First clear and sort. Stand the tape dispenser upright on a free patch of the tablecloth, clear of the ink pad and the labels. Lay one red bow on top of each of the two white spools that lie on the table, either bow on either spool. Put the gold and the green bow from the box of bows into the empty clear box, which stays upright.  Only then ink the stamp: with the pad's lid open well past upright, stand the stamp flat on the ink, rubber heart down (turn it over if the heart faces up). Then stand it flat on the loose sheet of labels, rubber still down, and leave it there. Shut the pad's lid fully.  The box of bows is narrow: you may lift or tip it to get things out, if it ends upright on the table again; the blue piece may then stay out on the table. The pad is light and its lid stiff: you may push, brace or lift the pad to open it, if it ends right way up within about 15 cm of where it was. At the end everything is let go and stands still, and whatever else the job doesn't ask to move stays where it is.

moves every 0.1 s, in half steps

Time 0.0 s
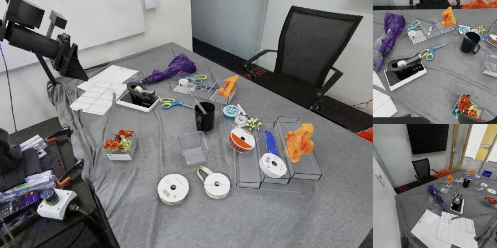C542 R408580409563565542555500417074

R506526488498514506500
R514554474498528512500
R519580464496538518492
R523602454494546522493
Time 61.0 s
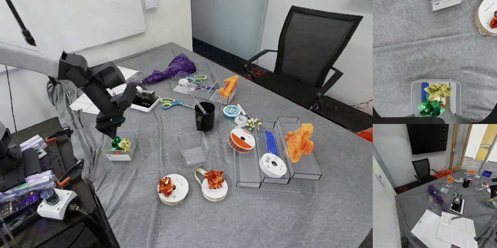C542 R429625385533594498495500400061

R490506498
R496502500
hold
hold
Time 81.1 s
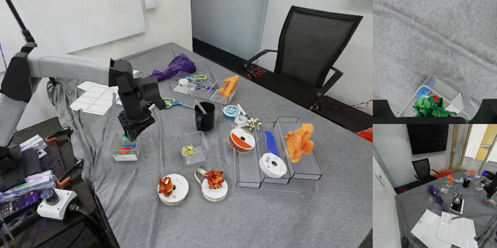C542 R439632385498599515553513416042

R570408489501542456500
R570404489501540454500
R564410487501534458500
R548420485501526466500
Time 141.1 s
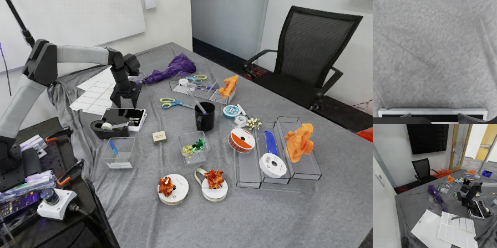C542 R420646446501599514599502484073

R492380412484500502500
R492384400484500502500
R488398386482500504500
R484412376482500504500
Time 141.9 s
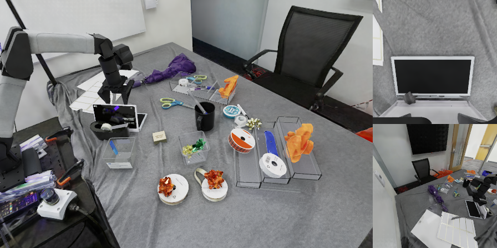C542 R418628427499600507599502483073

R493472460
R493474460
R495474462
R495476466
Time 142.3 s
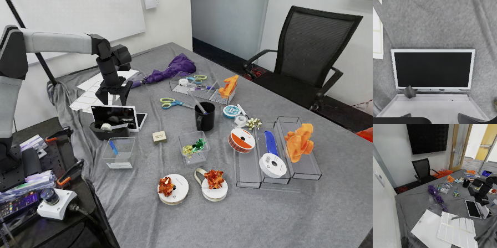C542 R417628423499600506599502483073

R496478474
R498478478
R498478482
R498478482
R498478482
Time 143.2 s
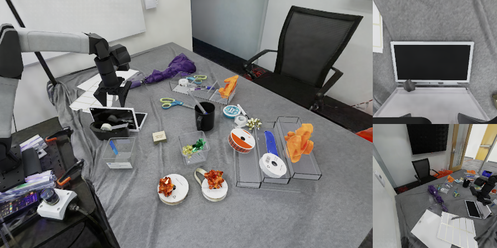C542 R417626420499600506599502484073

R498492500
hold
hold
hold
R494486502492512502495
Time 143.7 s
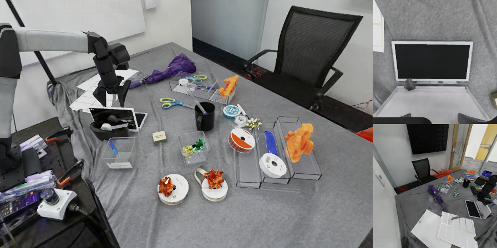C542 R417625420500600506599501484073

R492472504484524504495
R490458506478536506490
R490462504472542506492
R480492498476580510491
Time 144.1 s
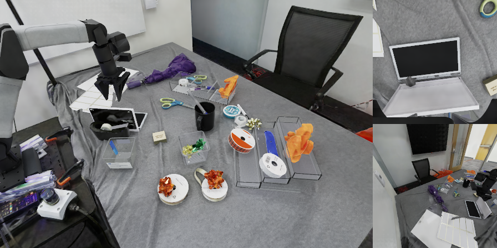C542 R418615422502600502595498468055

R474514492480616512500
R478524490486646508500
R488524494490660502500
R498528494492636498496
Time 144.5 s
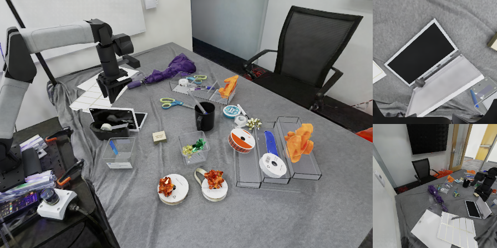C542 R415615420498600495558497419056

R500536500494608498500
R498540502496582498492
R502536506498570494500
R510532508502564488493
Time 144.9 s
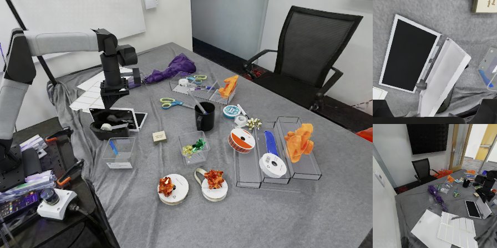C542 R413621417492599490521492403045

R518528508504562484500
R520532508504562484493
R524538512504560484500
R524530514504544486500
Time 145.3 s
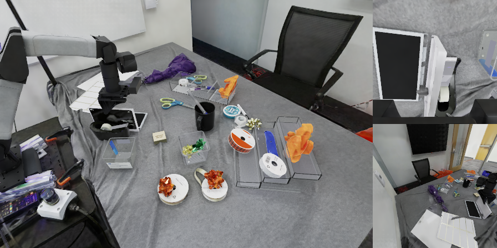C542 R412625416492599490494490401037

R524518516504530486500
R524506518504516488490
R522502516504510488495
R518500512504506490490
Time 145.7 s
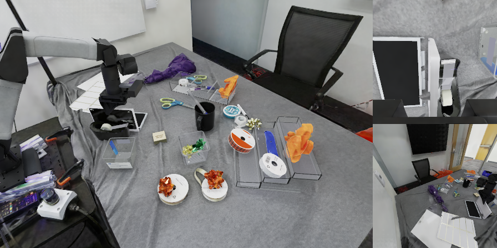C542 R413627417494599491486490401027

R518500510504506492490
R514500508504504494490
R508500506502502496494
R506498504502500498492
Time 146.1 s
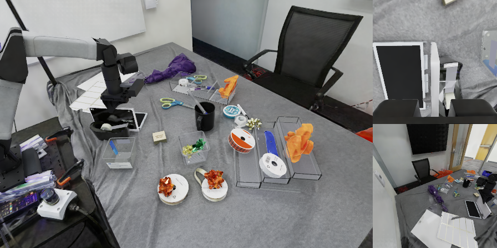C542 R415627418496600493484492402009

R502498502500500498495
R500498500500500500495
R500498500500500500495
R500498500500500500495
R502486504506502498505
R502472508512504498500
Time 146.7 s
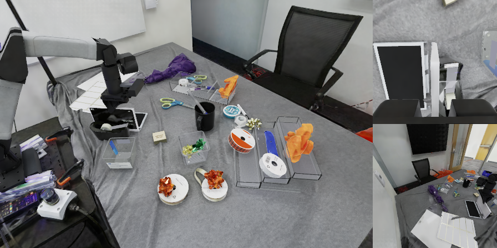C542 R415627418497600493483493402008

R504470514524506494500
R504468518534510493500
R502478524540512493500
R501488532544512493500
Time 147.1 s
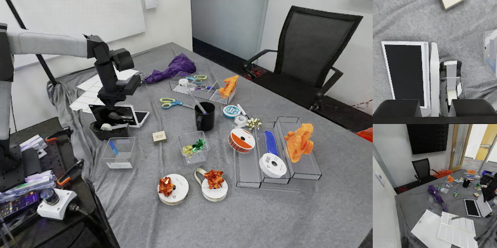C542 R415623418502600505479505402008

R503496540546512493500
R503500546550510493500
R507500548552510491500
R509500550552510487500
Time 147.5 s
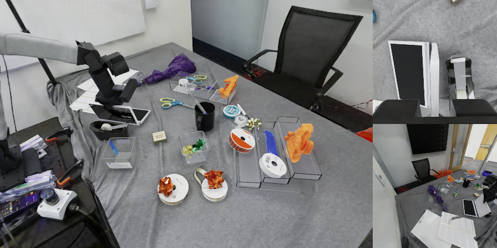C542 R414624420506597522473523407008

R509500552552510485500
R509502554554510485500
R511506556554510483500
R513510554554510483500
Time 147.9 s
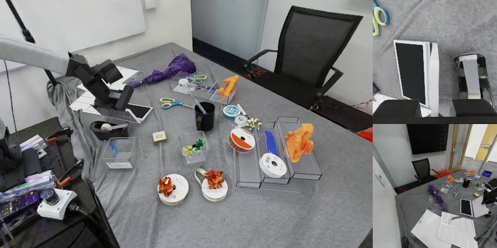C542 R412628423513591539469542415008

R515512548546506485500
R519510544538504487500
R519510538530502489500
R515516530524500490500
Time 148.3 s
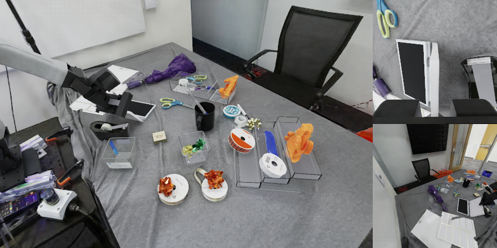C542 R413631427520584550468554422008

R510514522518498494500
R508510518514498496500
R504508514510498500525
R502508512508496502525
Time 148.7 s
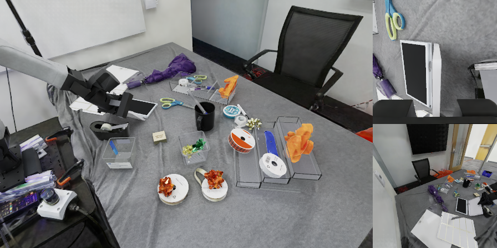C542 R415631428523581554470559425025

R498510510506496504518
R494514506504496506500
R494516504502498506500
R494516500500498506500
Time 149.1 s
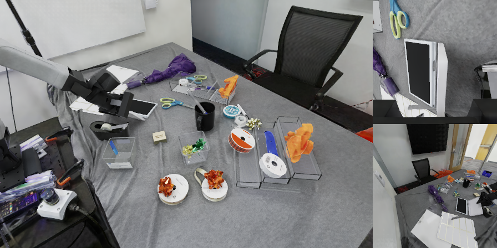C542 R415631430522579556471561426033

R486478474
R479438450
R503424440492494498500
R529418444486488492500
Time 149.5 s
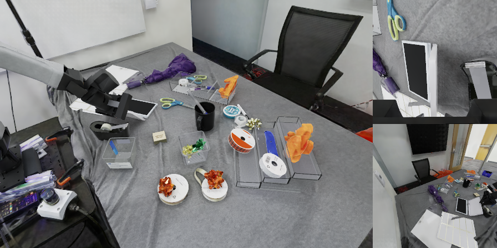C542 R416626423522580556469560426033

R537438463484484490500
R545464469478480492500
R543496467470478497500
R547514463464478501500
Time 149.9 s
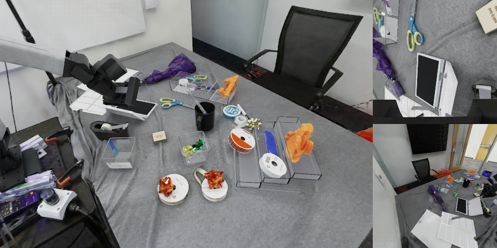C542 R428617421524581553481558421033

R553518451460478497500
R555516441458476493500
R539516445462480493500
R527526440458478493511
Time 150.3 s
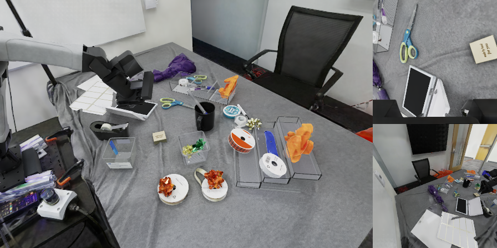C542 R439618417525586544492547412035

R515534438454476493511
R517542434450472491516
R521546428448472489508
R517546428450472487515
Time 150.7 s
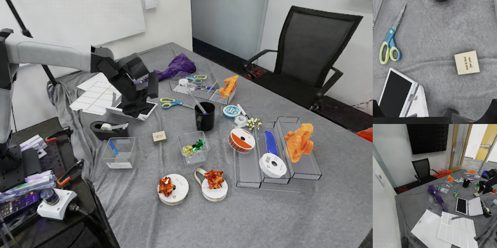C542 R443624410526592531505530405056

R515542432454476489509
R513534438460478489506
R509524452470484493500
R509522458474488494509
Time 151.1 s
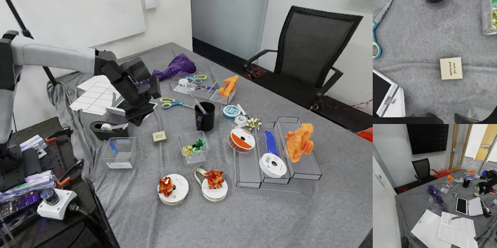C542 R445628404527594520515516403065

R509522464476490494510
R509524466478490494506
R507526468478490496500
R503528470480492498500
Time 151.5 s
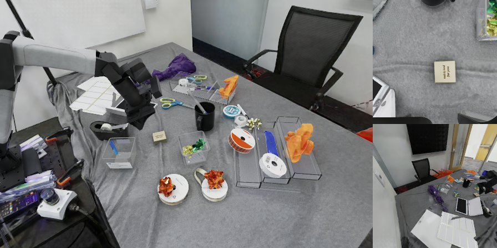C542 R447629401530594515520510403073

R503526470480492498500
R503526470480492498500
R502522474484494498500
R500518478486496500500
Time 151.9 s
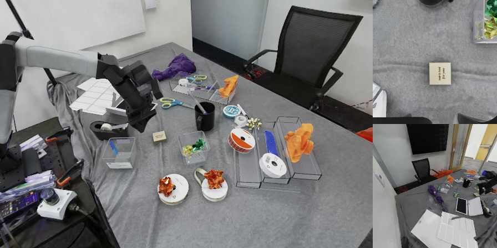C542 R448631399531594512523505403073

R498514482488498500500
R496512482490498500500
R496512484490498502500
R494510486492498502500
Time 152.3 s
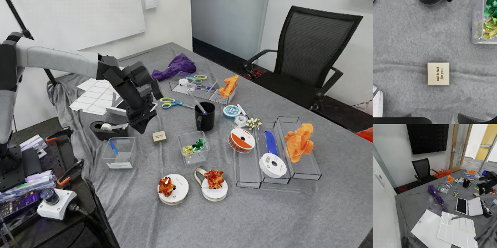C542 R448632398532594511524503403073

R496508488492500502500
R496506490
R494506494
R494504496
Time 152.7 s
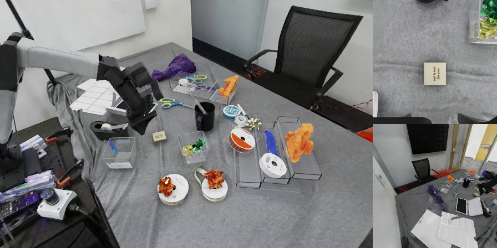C542 R448633397532594508524500403073

R494504500
R496502500
R496500500
R496500502
hold
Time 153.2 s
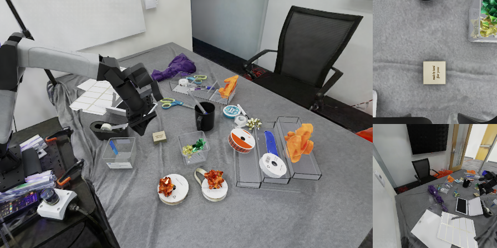C542 R447633396531595507524500403073

hold
hold
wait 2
R524514508
R546528513
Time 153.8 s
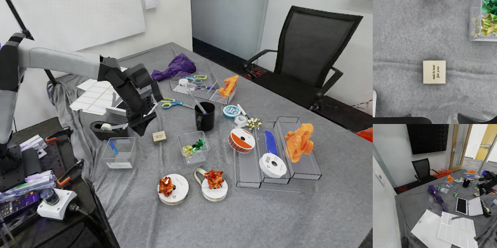C542 R448634397530595507524500403073

R568540519
R574542519
R560538513
R546534509
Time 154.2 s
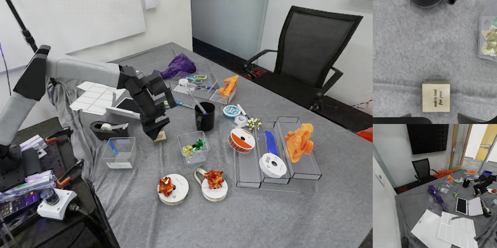C542 R457644399529596507524499403073

R532534505
R534534505504500494500
R534526507504500492500
R538520509504500490500
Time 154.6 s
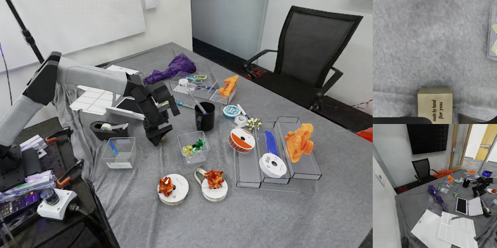C542 R458652399526596505524499403073

R538502509504498488500
R536492509504498486500
R530490509504498488493
R526490506504500490493
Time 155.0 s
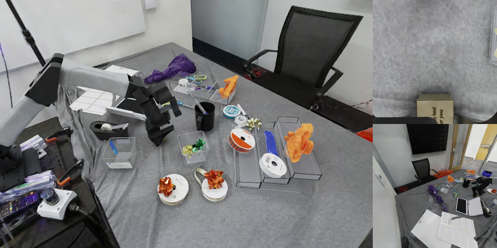C542 R459653400527596506524499403065

R524490506504500490487
R524490506504500490487
R522490506504500492487
R516492504502500494487
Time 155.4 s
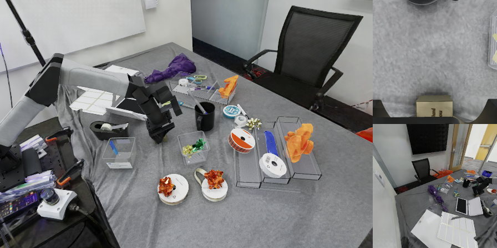C542 R461652400530595507524500403049

R512494502502500496493
R504498500500500498487
R498500498500500500487
R498500498500500502493
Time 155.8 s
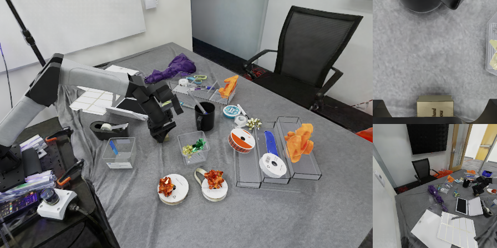C542 R463652400532595507524500403047

R496500498500500502493
R492464498500498502493
R488430498
R484396498
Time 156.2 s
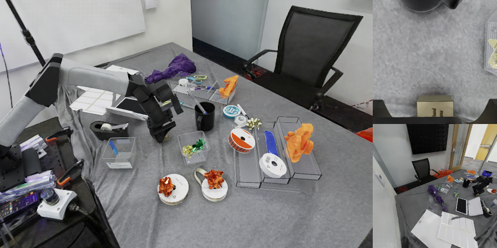C542 R462650400530595507524500403047

R484366498
R486380500
R488404500
R488436500
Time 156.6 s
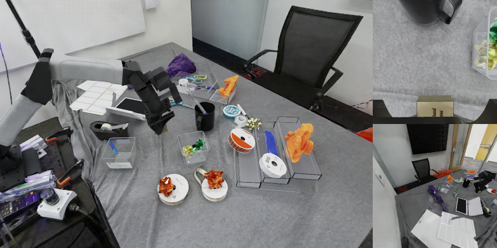C542 R463639400531595507524500403047

R484460498
R484468498
R490466500
R494466502
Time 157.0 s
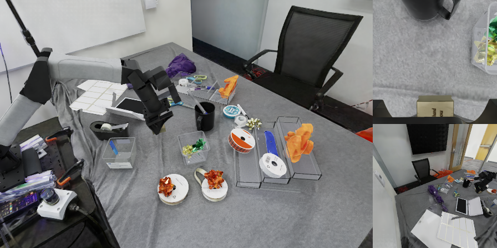C542 R461638399529595507524499403047

R498468502
R502476504
R502490504
hold
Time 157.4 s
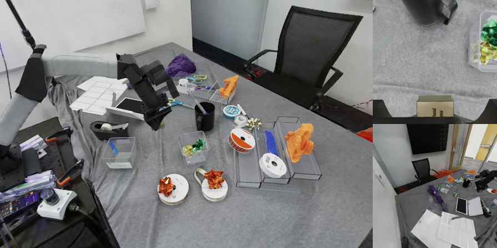C542 R461633399531595508524500403047

R500508502
R500508502
R500508500
R500508500
R500508500
R500508500
R500508500
R500508500
R500508500
R493510530500492498490
R489510560500484498490
R485512584502478496490
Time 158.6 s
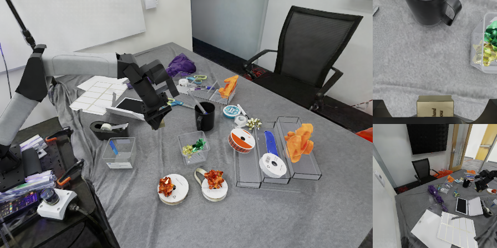C542 R460633402531595509527500404047

R478514602502474496490
R482516606502472494490
R486518598502474494490
R490520592502476494490
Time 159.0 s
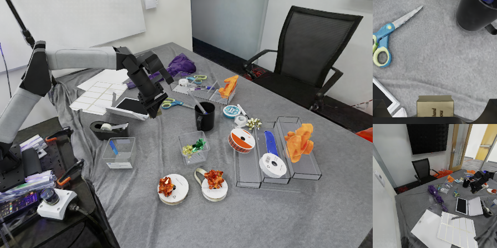C542 R455633419532594515542500409047

R492522592504476494490
R490522590502476494490
R484522590502474496490
R480522588502472496490
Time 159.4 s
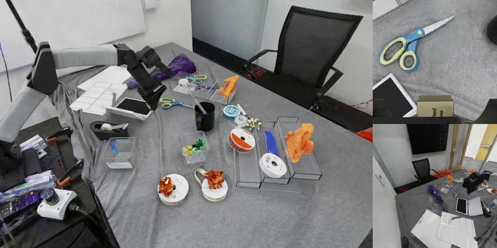C542 R454634433533592520553500415047

R473522586502472496490
R453522573498466502490
R439522563496462504490
R449522543494468506490
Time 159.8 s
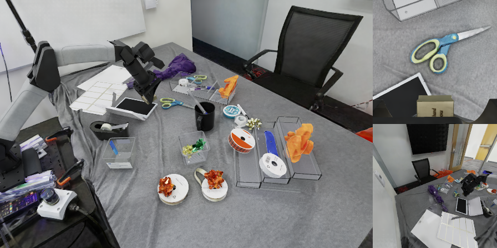C542 R446634445529592526567500426047

R437524533492468508490
R426522527490466510490
R428522519490468510490
R430514523492470508490
